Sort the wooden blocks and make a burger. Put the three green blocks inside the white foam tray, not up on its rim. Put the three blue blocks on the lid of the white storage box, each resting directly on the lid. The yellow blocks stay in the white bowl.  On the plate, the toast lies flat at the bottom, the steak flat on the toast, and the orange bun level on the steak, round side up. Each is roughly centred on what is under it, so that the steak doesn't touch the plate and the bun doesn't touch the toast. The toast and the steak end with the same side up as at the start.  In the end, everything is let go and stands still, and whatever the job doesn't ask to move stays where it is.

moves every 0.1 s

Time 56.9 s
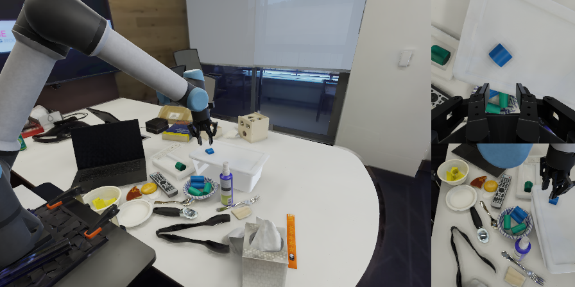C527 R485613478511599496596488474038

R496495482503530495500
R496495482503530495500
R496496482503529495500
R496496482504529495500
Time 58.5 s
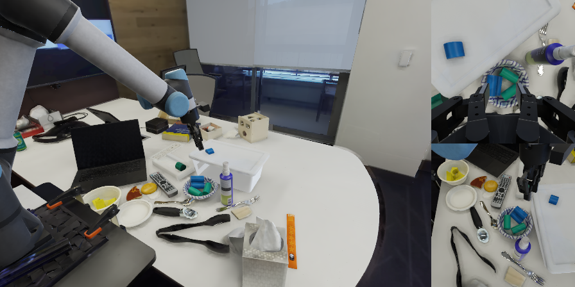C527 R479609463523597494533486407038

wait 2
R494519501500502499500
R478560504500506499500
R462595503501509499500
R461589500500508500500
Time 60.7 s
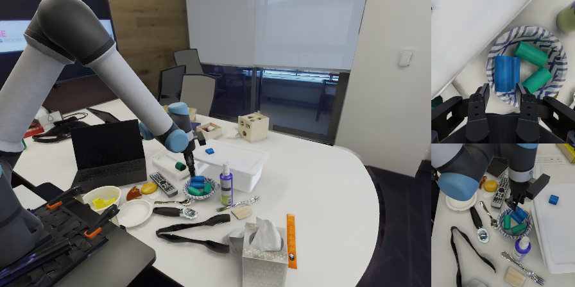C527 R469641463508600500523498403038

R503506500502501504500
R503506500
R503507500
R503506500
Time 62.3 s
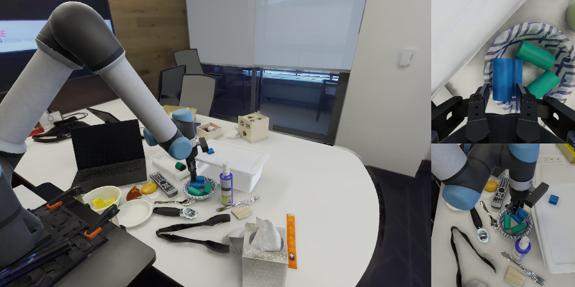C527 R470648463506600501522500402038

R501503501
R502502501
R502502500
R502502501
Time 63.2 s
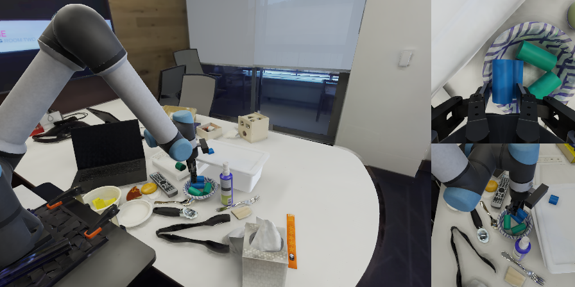C527 R470649463506600501522500402038

R501500500500500500462
R500500501500500500462
R500499501500500500463
R500499500500500500473
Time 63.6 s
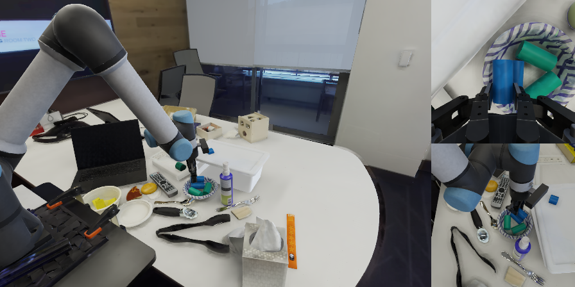C527 R470649463506600501522500402027

R500499500500500500473
R500499500500500500473
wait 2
R503477502
R504429504
R502386502
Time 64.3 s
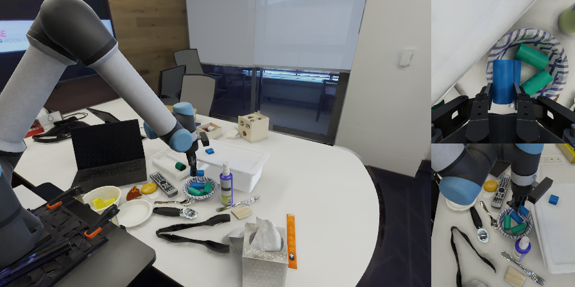C527 R471635463505600501522500402027

R498391499
R498441498
R499483499
hold
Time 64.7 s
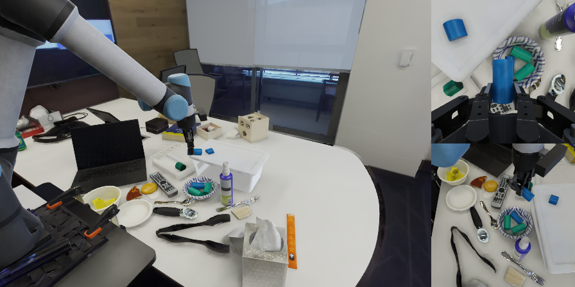C527 R470614463506600501522500402027

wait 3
R508501506501500499490
R528504519501500497490
R553510535501500495490
R570517546501500493490
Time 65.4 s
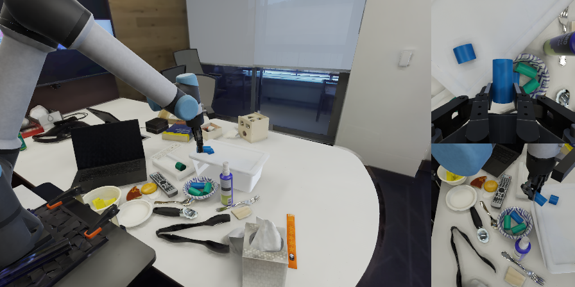C527 R483615471510599503522500402027

R571521548502500493490
R561521543502500494490
R540516528501500496490
R518510513
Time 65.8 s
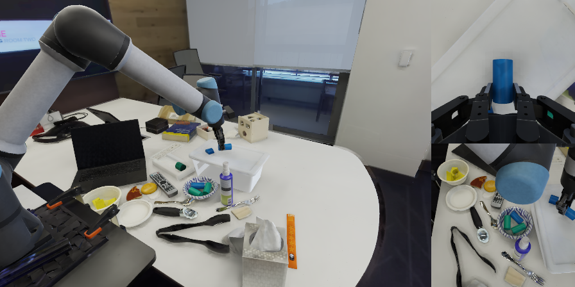C527 R503621484518598505522501402027

R504505503
R499503501
R499503501
R499503500
R499503500
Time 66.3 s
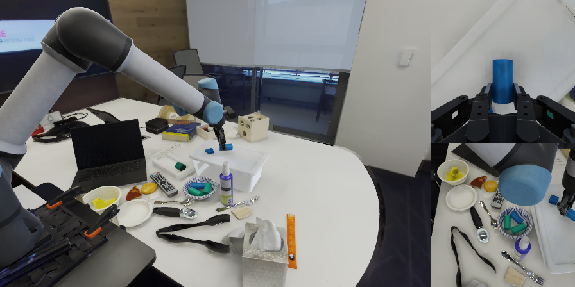C527 R503622484518598504522500402027

R499502500
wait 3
R500502500
R500503500
R500504500
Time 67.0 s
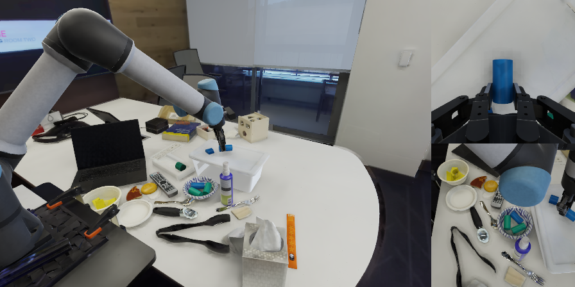C527 R503623484518598504522500402027

R500503499
R500503499
R500503499
R500503499
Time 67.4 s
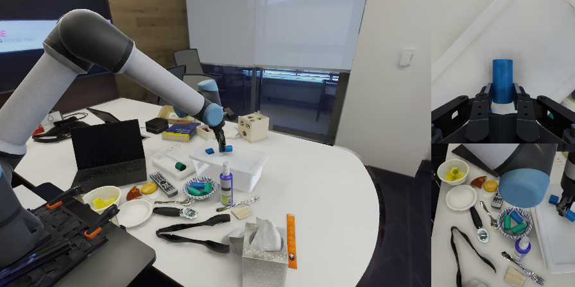C527 R503624484518598504522500402027

R500503499
R500503499
R500504499
R500504499
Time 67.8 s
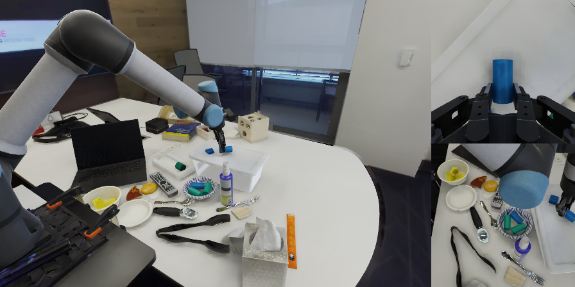C527 R503625484518598504522500402027

R500504499
R500503499
R500503499
R500503499
R500502499
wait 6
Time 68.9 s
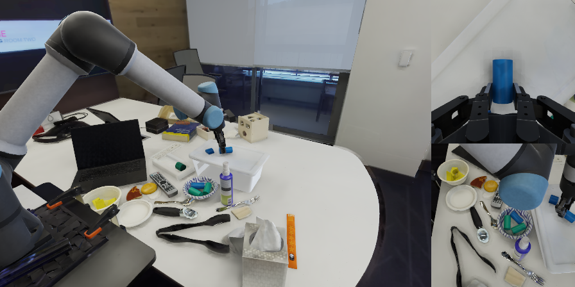C527 R503626484518598504522500402027

R500501499500500500514
R500501499500500500511
R500500499500500500511
R500500500500500500505
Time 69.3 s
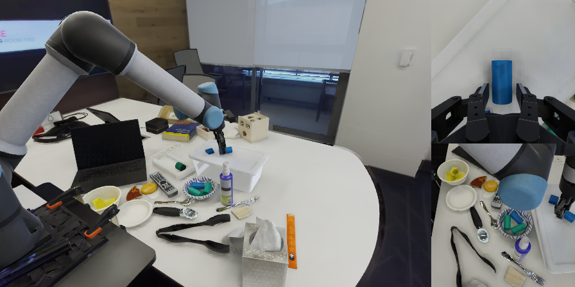C527 R503626484518598504522500402039

hold
hold
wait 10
R500486501
R500464501
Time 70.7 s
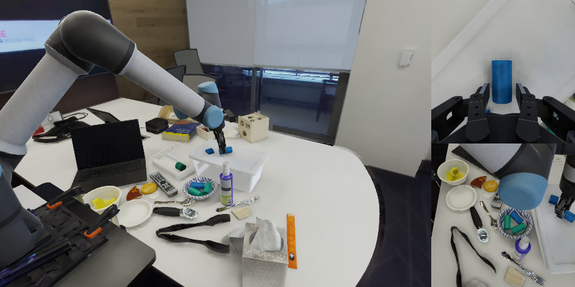C527 R503624484518598504522500402038

R500454500
R500469500
R500489500
hold
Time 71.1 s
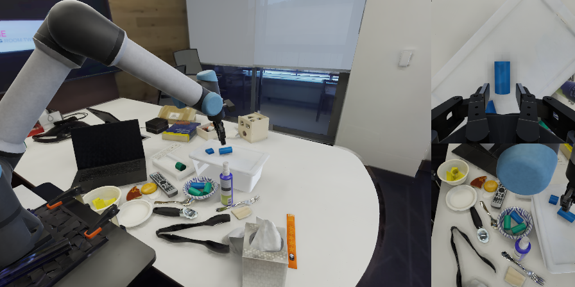C527 R503614484518598504522500402038

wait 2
R496501493500500501500
R483507476502502505500
R465513454504503509500
R448517438506505512500
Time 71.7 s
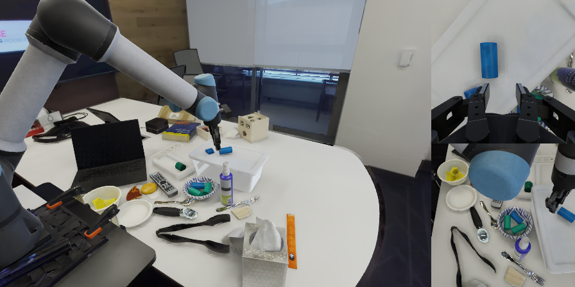C527 R497617477513599506520504402038

R440516436506505513500
R443514444506505511500
R459508463504504508500
R480504482502502503500
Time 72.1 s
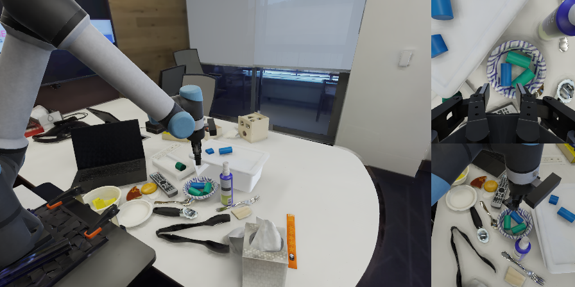C527 R476621457499599513513513402038

R495501495
hold
hold
hold
R501524502
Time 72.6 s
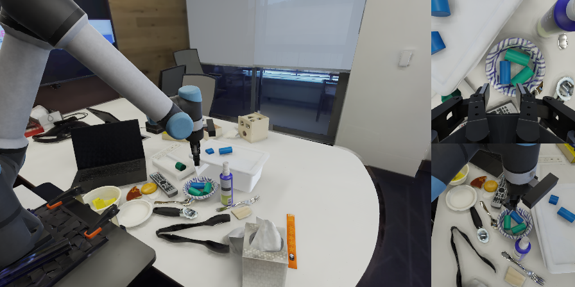C527 R476622456499599514513514402038

R501567505
R498585505
R496557502
R498518501
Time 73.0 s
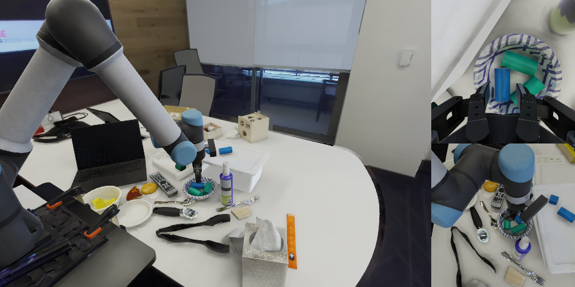C527 R476644457499599514513514402038

hold
hold
R499502500
R499502500
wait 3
R500505501500499501500
R500509502
R500510502500499502500
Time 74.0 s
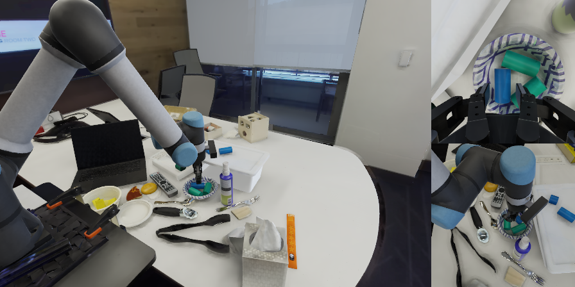C527 R476646458498599514513514402038

R500509501
R500508501
R501509501
R501508501
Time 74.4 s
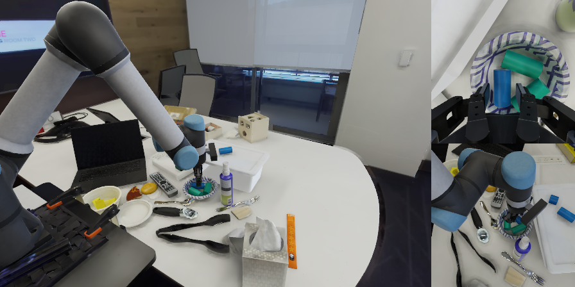C527 R476649458497599513513514402038

R501507502
R500506502
R500505502
R500505501
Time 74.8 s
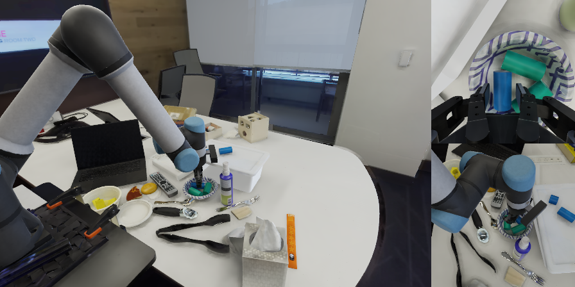C527 R475651458497599513513514402038

R500504501
R501504501
R501503501
R501503501
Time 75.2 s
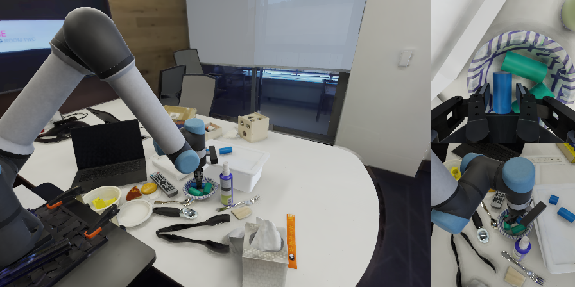C527 R475653458497599513513514402038

R500503501
R500503501
R500503501
R501503501
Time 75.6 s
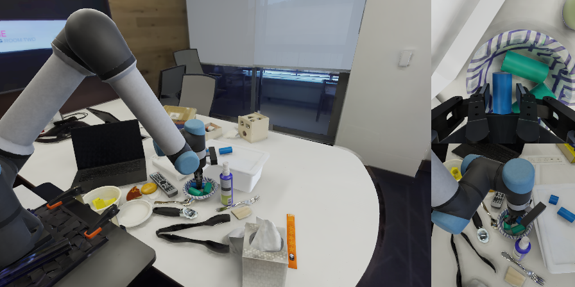C527 R475654459497599513513514402038

R501503501
R501503501
R500502501
R500502501
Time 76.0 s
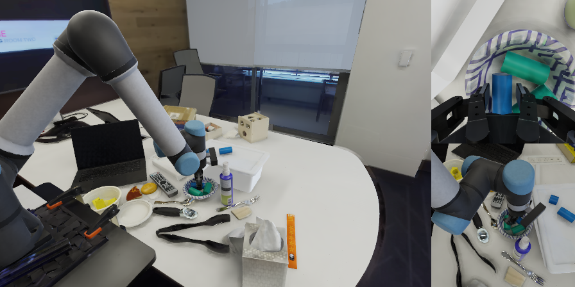C527 R475655459497599513513514402038

R500502501
R500503501
R500502501
hold
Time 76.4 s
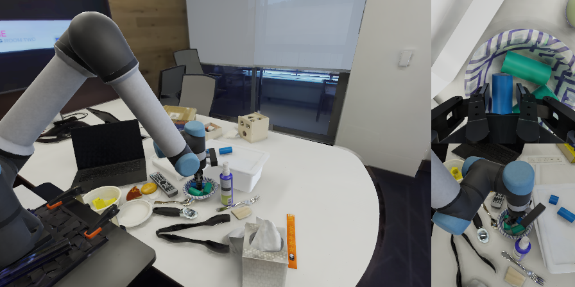C527 R475655459497599513513514402038

hold
hold
R501500500500500500462
R500500500500500500462
R500500500500500500463
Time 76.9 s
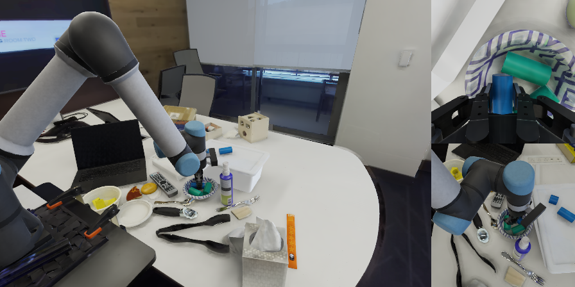C527 R476655459497599514513514402027

R500500500500500500473
R500500500500500500473
R500500500500500500473
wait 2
R501488501
R504458502
R506422503
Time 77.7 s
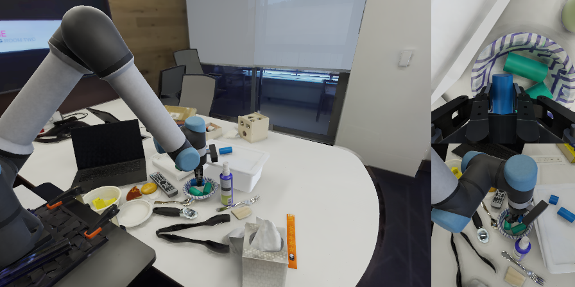C527 R476647459497599513513514402027

R503398501
R498401498
R496427497
R497464498
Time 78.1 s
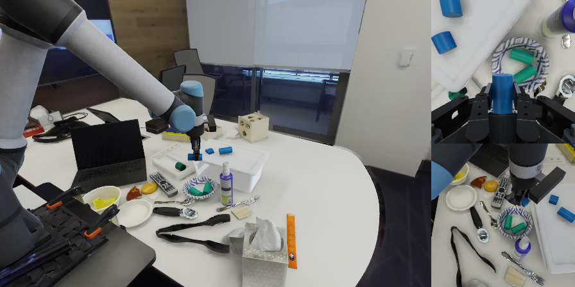C527 R475617459497599513513514402027

R500489500
R501497500
R501497500
R501498500
R501498500
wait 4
R511500503499500499490
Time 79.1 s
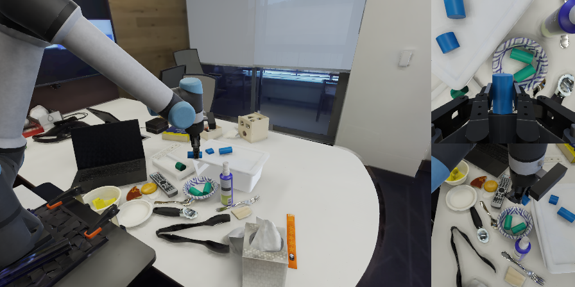C527 R476615459497599513513514402027

R538504511498499495490
R572509520495499491490
R596515526494499488490
R600517526493500488490
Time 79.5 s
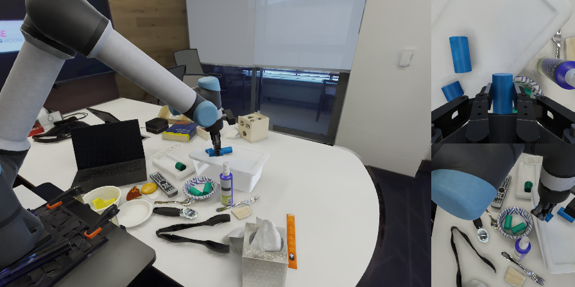C527 R497617464506599509515508401027

R586518522494499489490
R556514514495500493490
R525509506497500497490
R504506501
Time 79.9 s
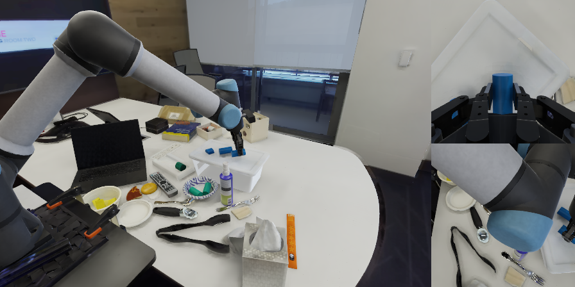C527 R521621470517599503516500401027

R498504500
R498504500
R499504501
R499504501
R499503500
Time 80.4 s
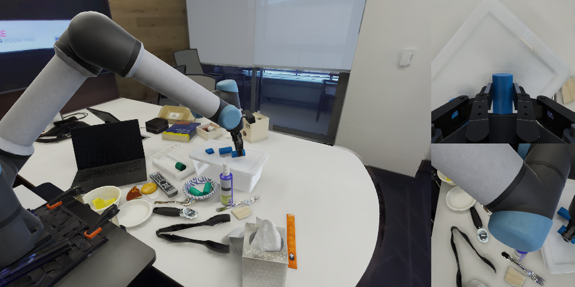C527 R521622470516599502516500401027

hold
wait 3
R500502500
R500503500
R500504500
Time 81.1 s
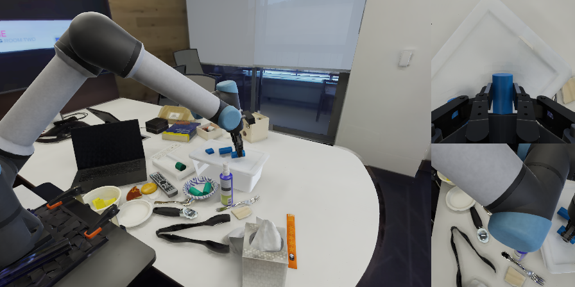C527 R521623470516599502516500401027

R499503500
R499503500
R499503500
R500504499
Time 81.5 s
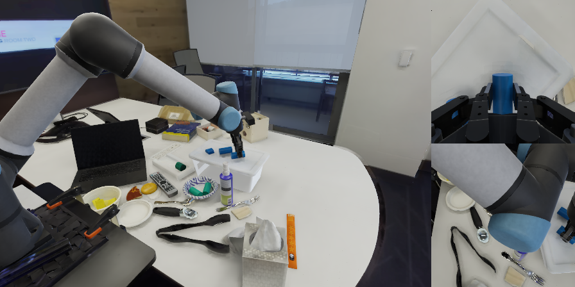C527 R521624470516599502516500401027

R500504499
R499504500
R499503500
R499504499
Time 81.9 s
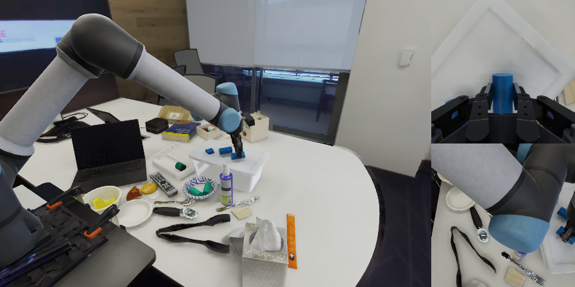C527 R521625470517599502516500401027

R500504499
R500504499
R500504499
R500502499
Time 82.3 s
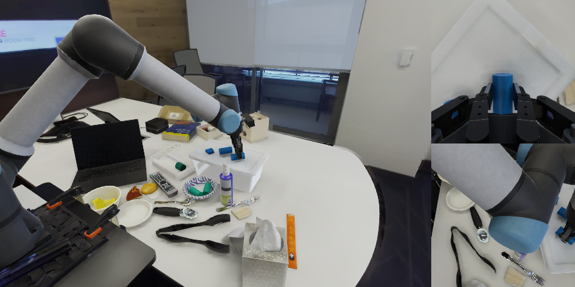C527 R521626470516599502516500401027

hold
hold
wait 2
R500500500500500501514
R500500500500500501511
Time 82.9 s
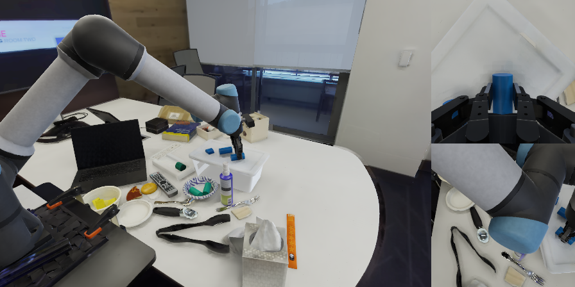C527 R521626470516599502516500401030

R500500500500500500511
R501500500500500500506
hold
hold
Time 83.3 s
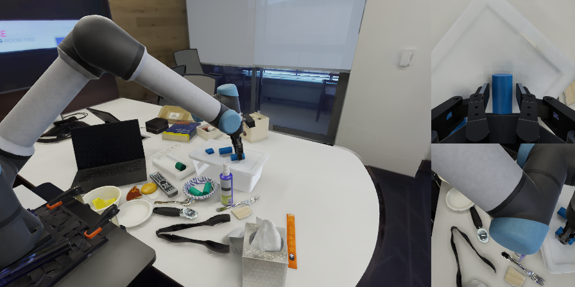C527 R521626470516599502516500401038

hold
hold
R500487500
R500464500
R500454500
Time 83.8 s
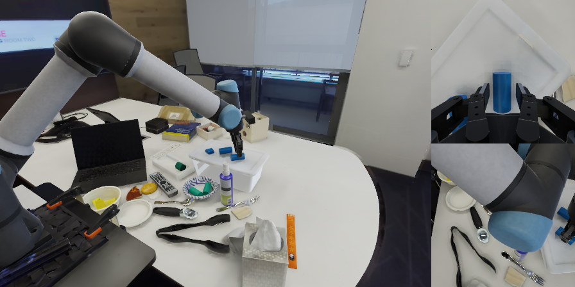C527 R520620470515599502516500401038

R501467500
R501487501
R502496501
R501496501
R501497501
R501497500
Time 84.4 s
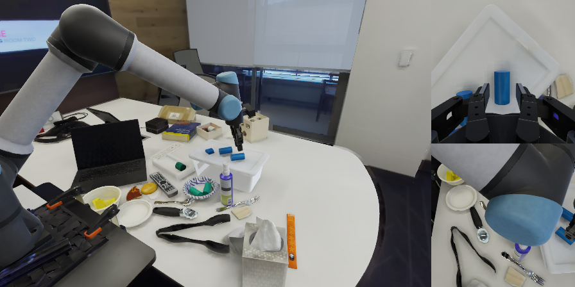C527 R521615470515599502516500401038

R501498500
hold
R499499500500499499500
R495501499500495499500
R489503497499490498500
